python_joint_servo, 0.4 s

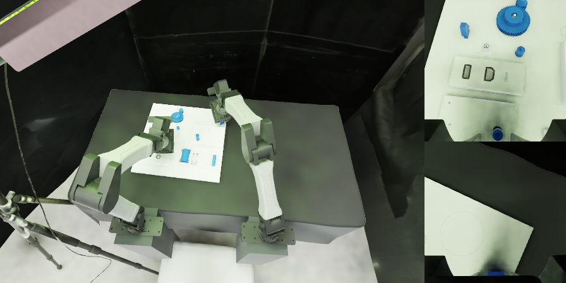R joints 22 137 116 -44 0 0, 490 -54 20, 40 16 -90, 37 -93 0, 40. L joints -15 85 46 -18 -11 -16, 314 185 35, 57 4 -82, 6 -100 -1, 39. Camera -170 -43 932, 52 3 -86, 6 -100 1
right.servo_j([0.381, 2.384, 2.021, -0.763, 0.004, 0.005])
right.gripper.move(0.040)
left.servo_j([-0.269, 1.477, 0.796, -0.316, -0.191, -0.277])
left.gripper.move(0.039)

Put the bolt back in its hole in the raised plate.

right.servo_j([0.378, 2.318, 2.059, -0.830, 0.001, 0.009])
left.servo_j([-0.271, 1.480, 0.798, -0.289, -0.196, -0.286])
left.gripper.move(0.038)
